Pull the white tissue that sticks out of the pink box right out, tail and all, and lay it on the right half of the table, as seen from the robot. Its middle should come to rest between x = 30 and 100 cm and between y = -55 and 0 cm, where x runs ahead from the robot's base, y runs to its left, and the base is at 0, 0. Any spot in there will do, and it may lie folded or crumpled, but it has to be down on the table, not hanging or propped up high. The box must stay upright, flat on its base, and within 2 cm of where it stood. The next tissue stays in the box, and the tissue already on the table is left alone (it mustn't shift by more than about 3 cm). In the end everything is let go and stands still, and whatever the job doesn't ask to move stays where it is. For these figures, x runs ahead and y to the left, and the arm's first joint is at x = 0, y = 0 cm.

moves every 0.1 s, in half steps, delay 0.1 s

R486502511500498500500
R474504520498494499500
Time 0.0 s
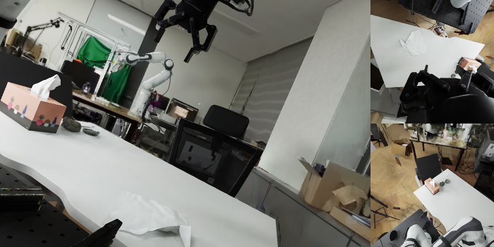C502 R476471396484596525403480515088e404400294

R445510542497490496500
R422514561497486496500
R393520587496482494500
R375524600496480494500
R363528610496478494500
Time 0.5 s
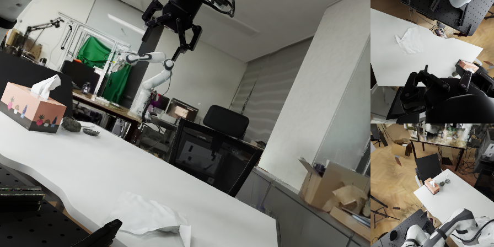C502 R463473407486597520401484506088e405399296

R360530613496478494500
R360530613496478494500
R361530611495478493500
R363530612495476493500
R363528615494476495500
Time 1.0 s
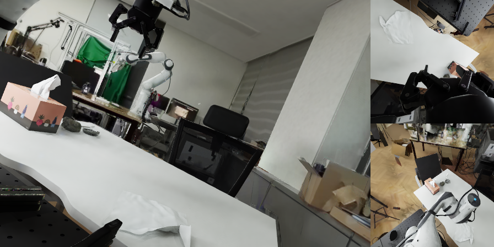C502 R437478426489598515401490489088e409395304

R366526618494476495500
R364524622492478494500
R365526624492478494500
R362528627492476494500
R362532627491474495500
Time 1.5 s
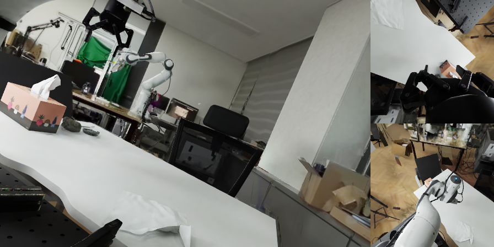C502 R411483445493599510404496473088e411390323

R362536627491474495500
R363542628490472493500
R365546629491472491500
R370554629491476491500
R372560628491482491500
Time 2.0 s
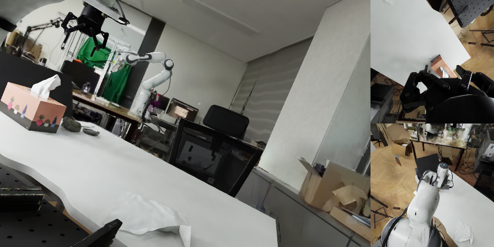C502 R385490465495600504410497456088e408391348

R379568625493486492500
R383572620493488492500
R398572603495490493500
R415568589495492493500
R439552568495494493500
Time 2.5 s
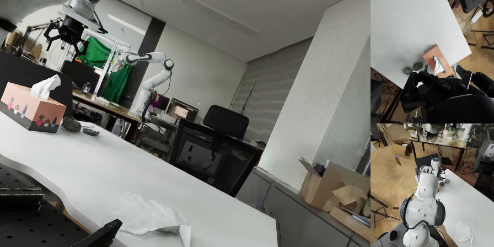C502 R364502483497600502415499448088e403399372

R459538551496496494500
R479520532496498494500
R494508517496500496500
R501500507496502496500
R504498500496502496500
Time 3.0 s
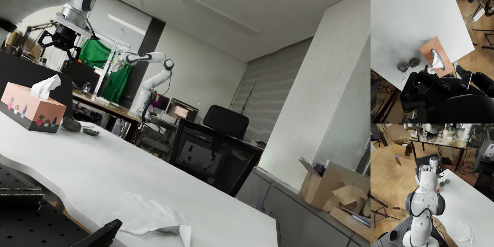C502 R358507490498600501416499446088e400405382

R505498498496502494500
R506500496496500494500
R503502499
hold
hold
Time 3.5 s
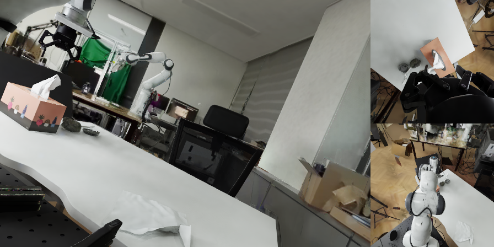C502 R359507490500600500416500446088e399406382

hold
hold
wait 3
R504516500
R508534502
R512560504500498500500
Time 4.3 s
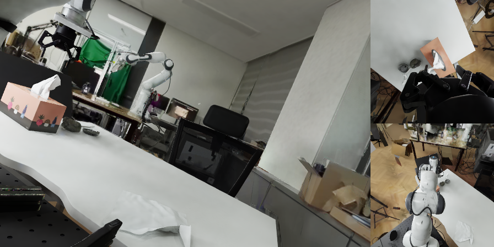C502 R358508490501600499416500446088e399407384

R515584505502496501500
R512596508504496502487
R511600505505496503487
R509582505505496503485
R507562504505498503500
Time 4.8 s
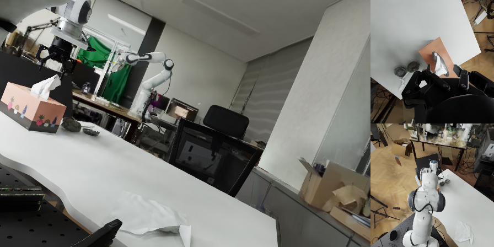C502 R359523490501600498416500446075e398411388

R507534504505498503460
R507516504505498503460
R508504502505498503460
R508502502505498503460
R508502502505498503460
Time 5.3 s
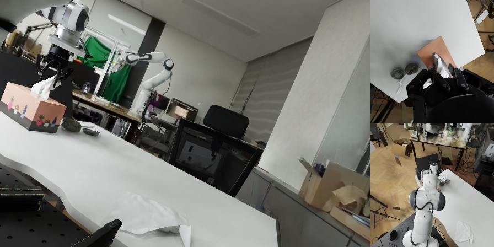C502 R359527490501600498416500446037e398413390

R508502502505498503463
R507502499504498502473
R507500495502498501483
R504496493500498500489
R504496493500498500490
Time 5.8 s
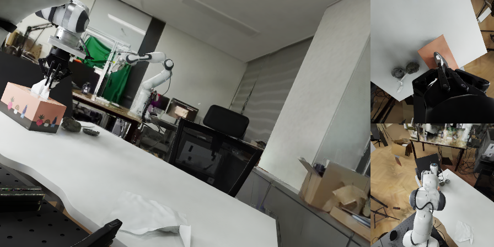C502 R360528491500600500416500445010e398412390

R501496494500500500490
R500498496
hold
hold
hold
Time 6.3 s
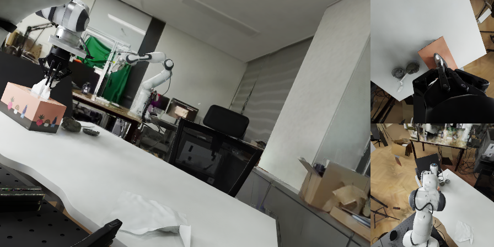C502 R361528490501600500417501445008e398411389

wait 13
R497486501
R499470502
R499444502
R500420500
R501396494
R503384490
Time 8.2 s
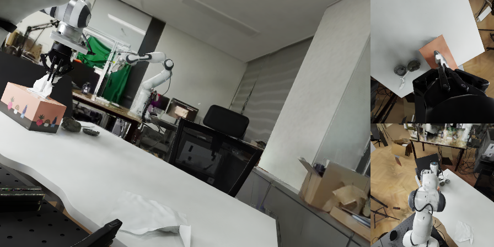C502 R360520492500600502416501446008e399409386

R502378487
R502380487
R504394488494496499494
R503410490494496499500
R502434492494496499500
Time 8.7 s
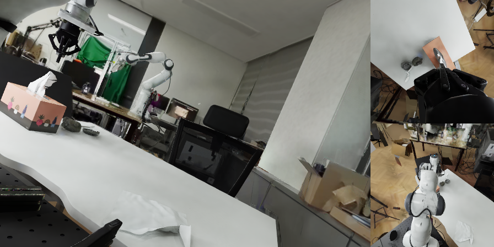C502 R360498491500600502416501446000e400405381

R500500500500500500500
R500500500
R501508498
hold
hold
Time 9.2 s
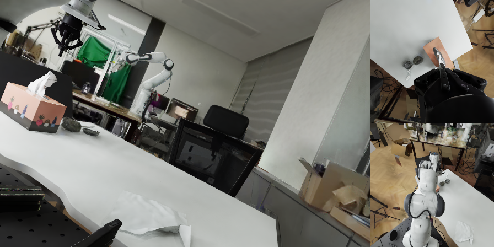C502 R360495491500600502415501447000e400404380

hold
R494516504498500499540
R486528506498498499540
R475544510498498499540
R468556515496496498540
R469554518496498498540
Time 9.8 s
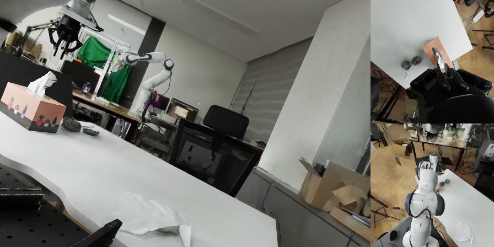C502 R357500491500600501416500446032e399405381

R474546520498498499540
R485528521500498500540
R493514519501498498537
R496504516501500498528
R497498514501500498518
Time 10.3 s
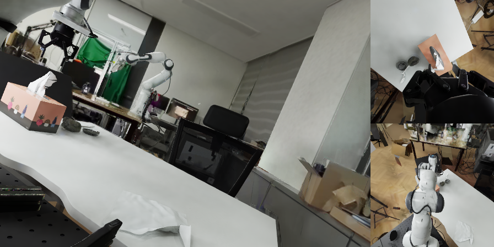C502 R354506492499600499416499445080e397408385

R498500513501500498508
R499500511
R500502509
R502504505
R505502503
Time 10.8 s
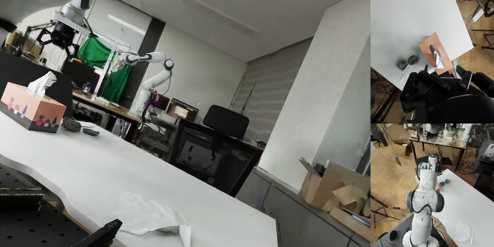C502 R353505494499600500416499445088e397409385

R506500501
R505498498
R504498496
R504498496
R503498495
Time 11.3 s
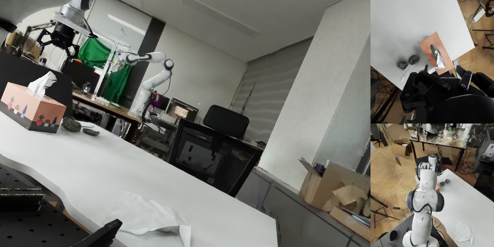C502 R354506494500600500416500445088e397409386

R502498496
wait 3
R500518500
R498536499
R496566500
R495592502
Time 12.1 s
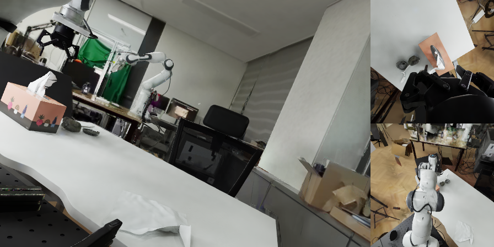C502 R354508493500600499416500445088e397410387

R494606504502500501487
R493610505504500502487
R495592506504500500485
R496572504506500501495
R496542504506500501460
